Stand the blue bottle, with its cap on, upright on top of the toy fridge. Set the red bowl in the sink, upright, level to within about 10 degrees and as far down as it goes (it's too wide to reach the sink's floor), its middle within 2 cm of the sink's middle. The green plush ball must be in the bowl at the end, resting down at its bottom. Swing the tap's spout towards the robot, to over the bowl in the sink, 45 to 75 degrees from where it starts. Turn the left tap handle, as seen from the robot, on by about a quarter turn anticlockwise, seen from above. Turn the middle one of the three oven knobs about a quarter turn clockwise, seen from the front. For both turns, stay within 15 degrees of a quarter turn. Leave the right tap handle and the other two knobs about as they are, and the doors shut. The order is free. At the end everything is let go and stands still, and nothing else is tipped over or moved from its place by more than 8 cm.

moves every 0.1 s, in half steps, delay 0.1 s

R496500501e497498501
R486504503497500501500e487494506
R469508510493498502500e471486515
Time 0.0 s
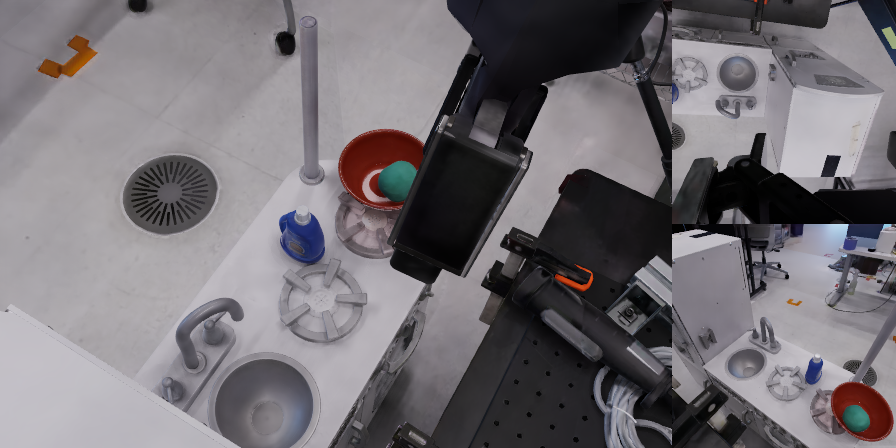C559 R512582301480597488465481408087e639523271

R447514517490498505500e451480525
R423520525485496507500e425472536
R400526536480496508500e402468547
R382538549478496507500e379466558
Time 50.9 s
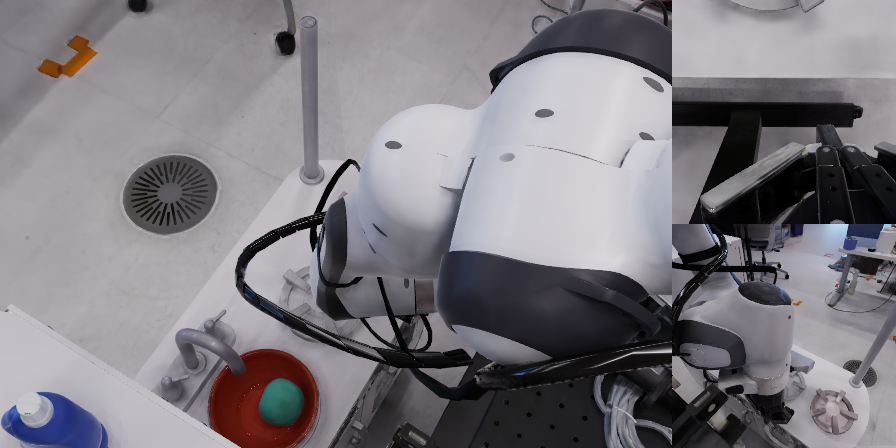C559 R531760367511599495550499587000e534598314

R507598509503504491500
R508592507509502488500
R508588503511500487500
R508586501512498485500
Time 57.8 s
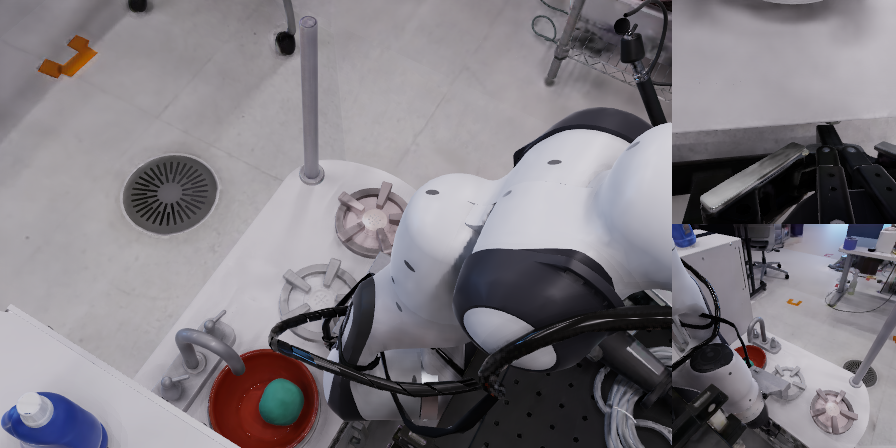C559 R529783365502597523549479585000e543624323

R504504499
R502504501
R502504501
hold
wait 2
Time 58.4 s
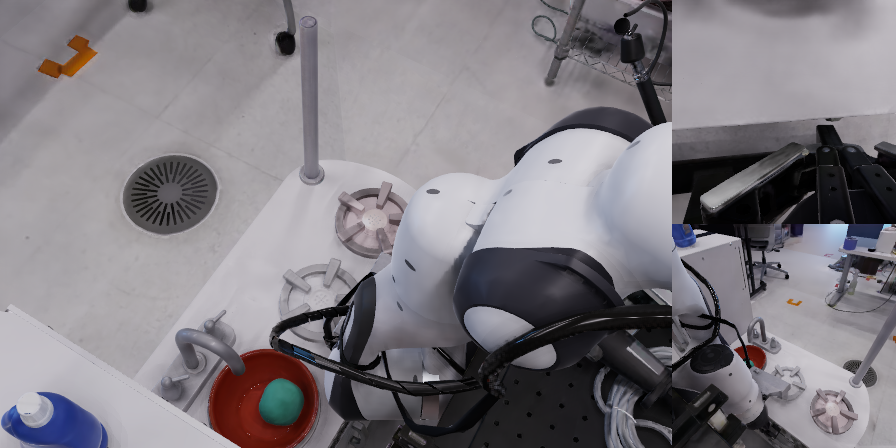C559 R530784365503598522550480584000e542624322

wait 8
R501500498492502493500
R506500496484504486500
R506494496478504479500
R501484492477506475500
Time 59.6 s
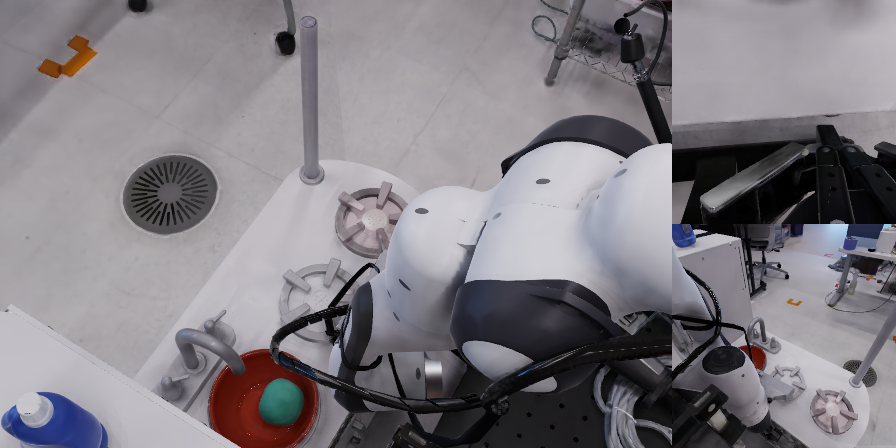C559 R532786366509599513549484586000e540623316

R500482487475506474500
R508486490475508474500
R513472505475506487500
R514460520475504499500e510448567
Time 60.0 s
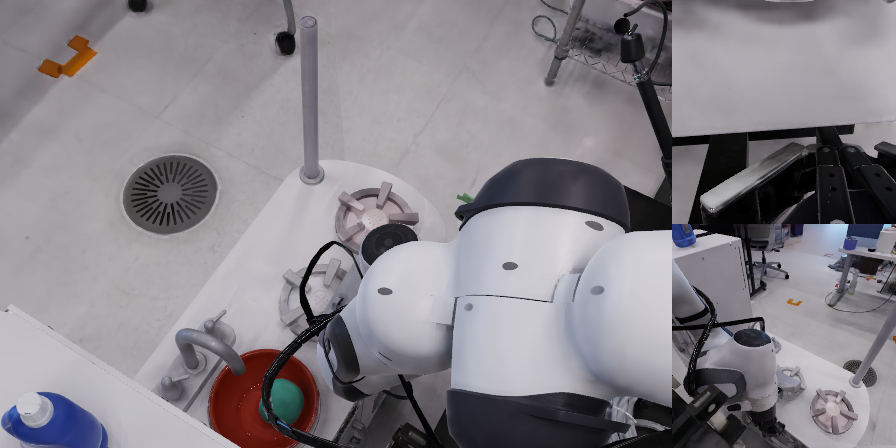C559 R532783364521598500549489586000e536622308

R509454529481502512500e516434589
R497448526482502519500
R487452519491500524500
R478460509500498528500
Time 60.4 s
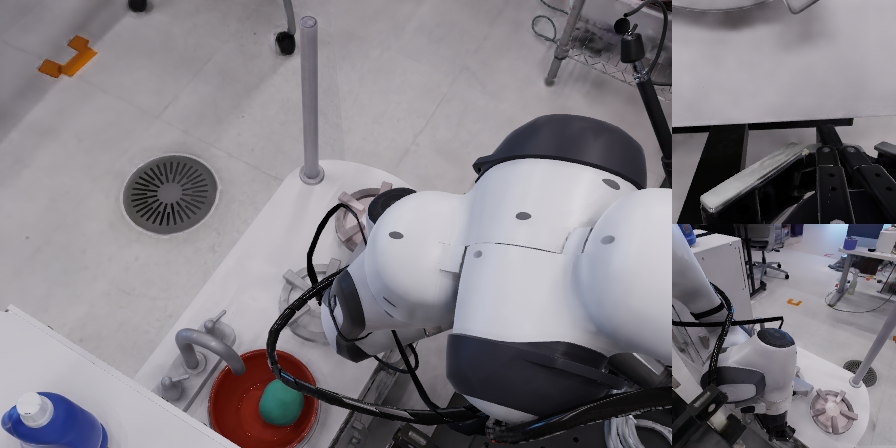C559 R534779370517598494551496586000e538618316

R477470500507498526500
R479478492511498523500
R487488489507500515500
R491494488505500510500
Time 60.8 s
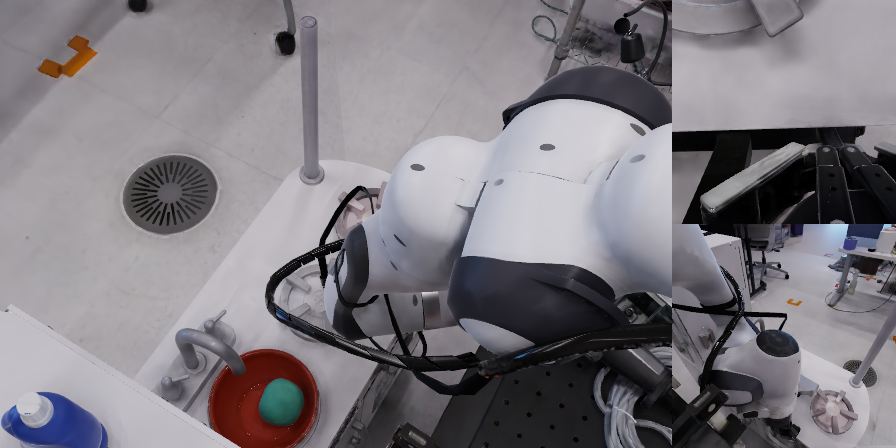C559 R531778372507600498551498586000e540615322

R491494488502500507500
R493496489
R493496489
R493496489
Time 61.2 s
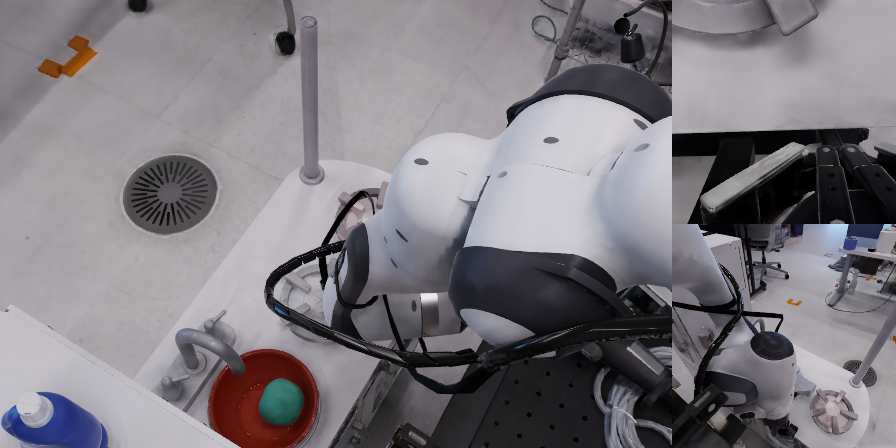C559 R530779370506600498551498586000e540615323

R493496489
R493498489
R493498489
R493500489
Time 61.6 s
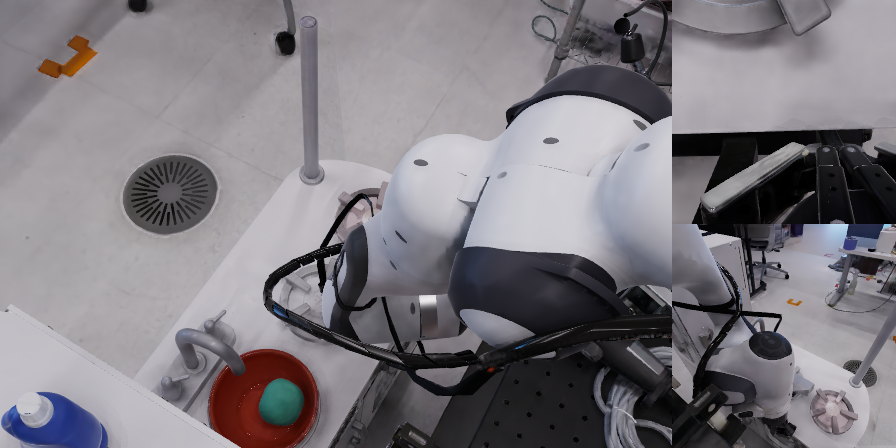C559 R529779369506600498551499586000e540615323

R493502489e505498510
R493504489e505500510
R495504490
R496506492
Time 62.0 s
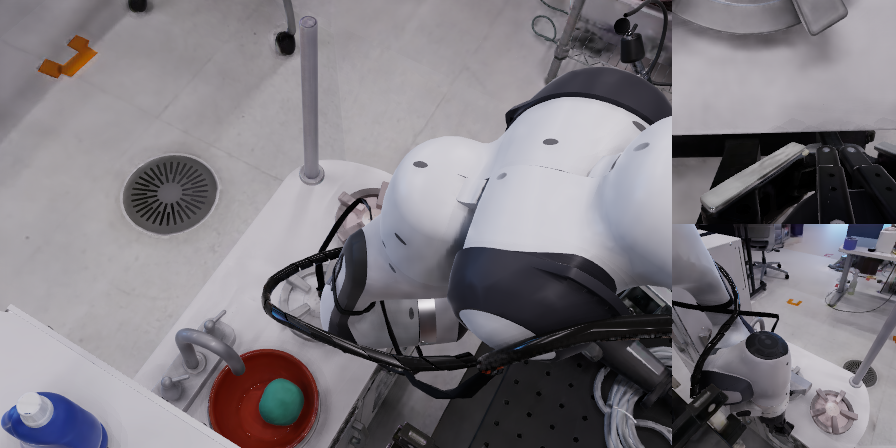C559 R529780368505600498551499586000e540615322

R497502497
R496502499
R496500501
R496500501
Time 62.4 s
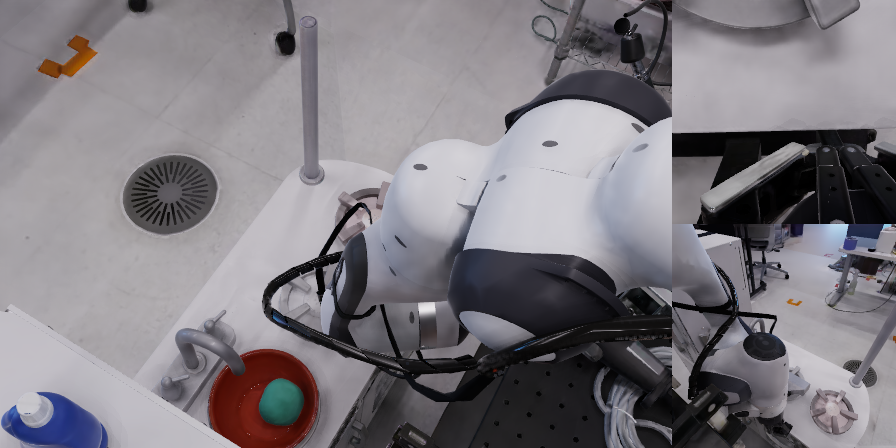C559 R529780367506600498551499586000e540615323

R496500501
R496500501
hold
hold
hold
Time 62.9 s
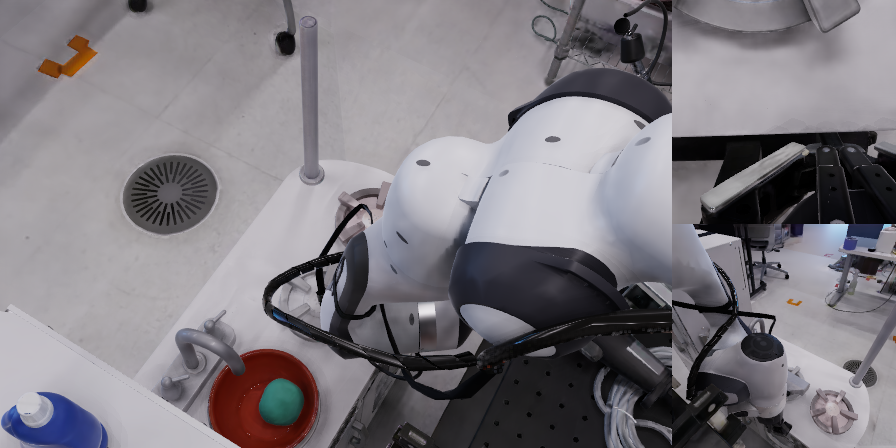C559 R528780367505600499552498586000e541616323

hold
R504482501495498496500
R508466501491498490500
R510446502485498488500
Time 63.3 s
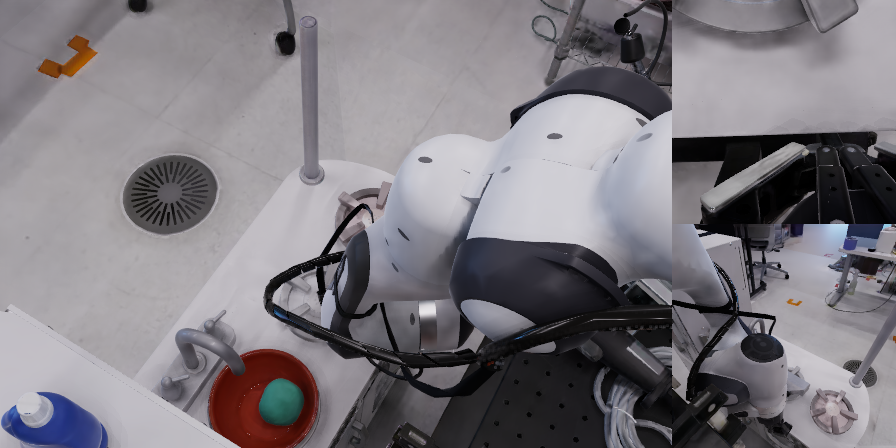C559 R529780368505600499551499586000e541614324

R508426501482500485500
R503406499481500487500
R499392496483500488500
R494370494493490495500
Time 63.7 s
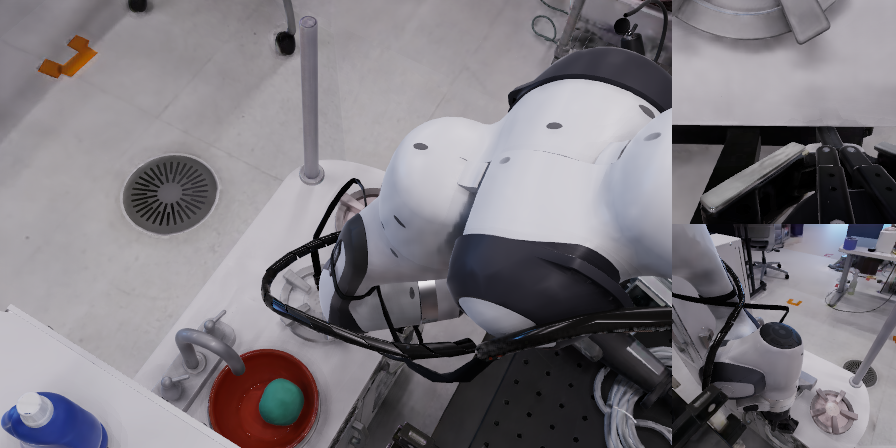C559 R528774370508599493548502587000e539609323

R489350496503482503500
R485354476506460506514
R485366458506444506513
R486388433502428505528
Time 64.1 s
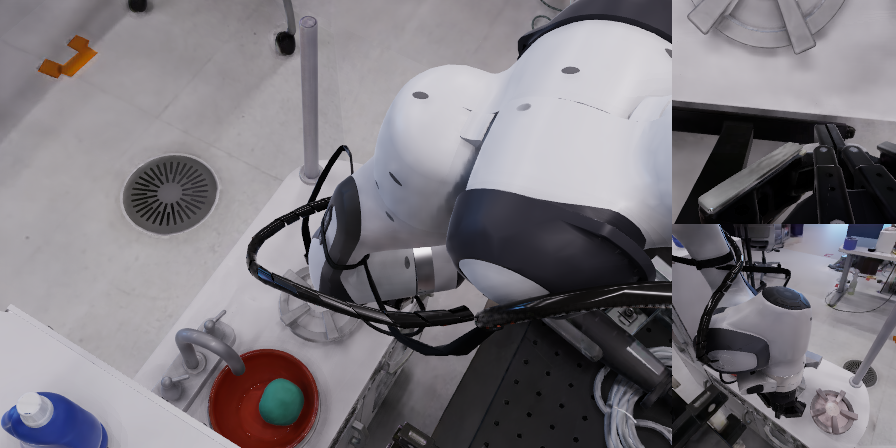C559 R524756372506600497533501594012e538594322

R488408421499418504519
R490420416497414501535
R490426416497412501526
R490428417497410503535
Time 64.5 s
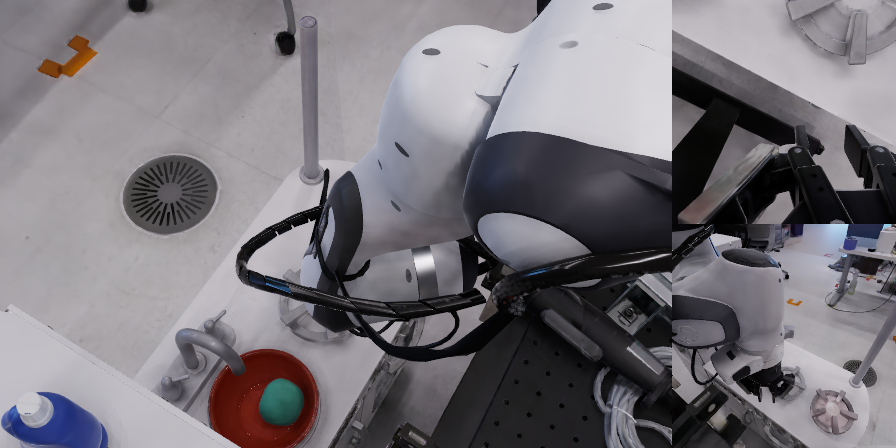C559 R519746362504600500490501600041e539582320

R489428419497410503526
R491430424497416503531
R493434431497422503522
R503444446497442501517
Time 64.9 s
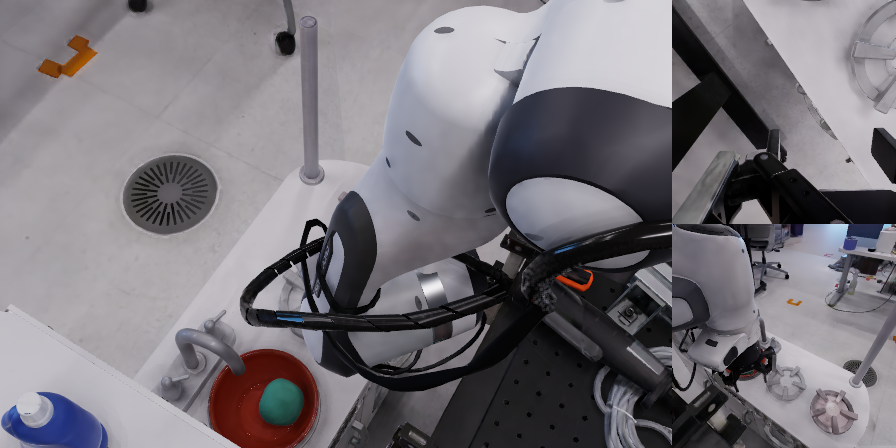C559 R514739352501600501448499585078e540574319

R509454458498458499508
R516466474498474499500
R519474483499484497500
R519480490497492497500
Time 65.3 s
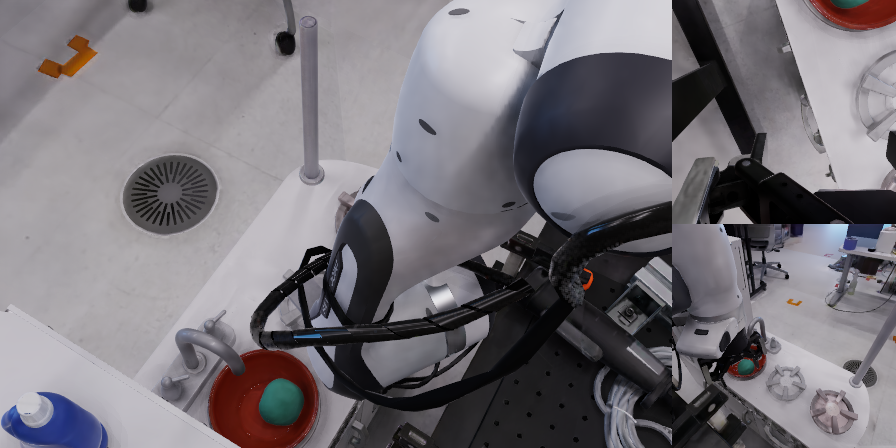C559 R513735347499600501433498574086e541570318

R518484492
R517486494
R517486494
R515486493
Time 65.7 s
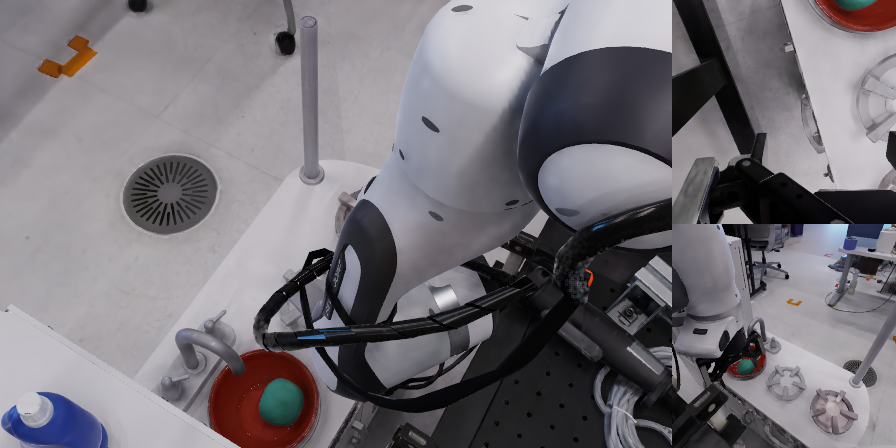C559 R513735347500600501432499573086e542569318

R512488496
R508492496
R505496498
hold
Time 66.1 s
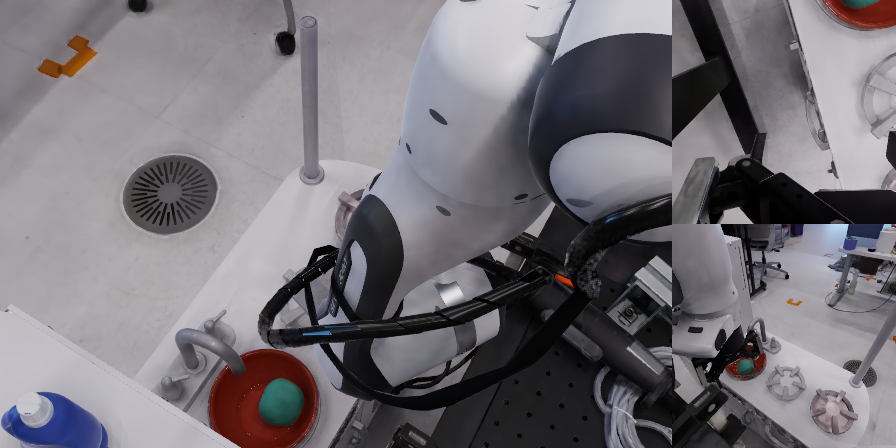C559 R515733346500600500432500573086e542567318

hold
R498504499
R497504501
R497504501
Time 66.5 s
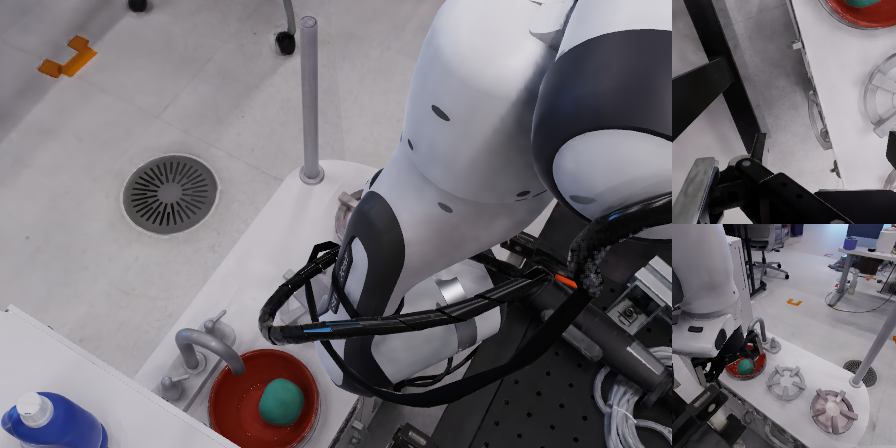C559 R515733346501600500432501573086e543567318

R497504501
R497504501
R497504501
R497504501
R497504501
R497504501
R497504501
R497504501
R497504501
R499504502
R500504500
R500504500
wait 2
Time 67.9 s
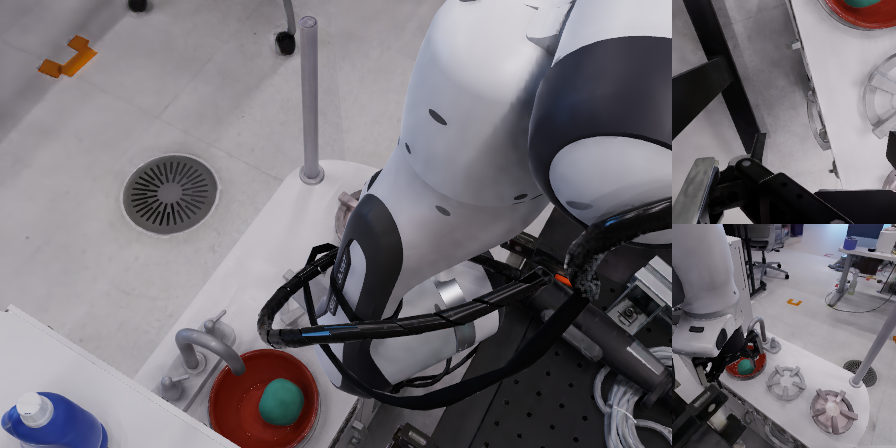C559 R515733346501600500432501573086e542567317

done
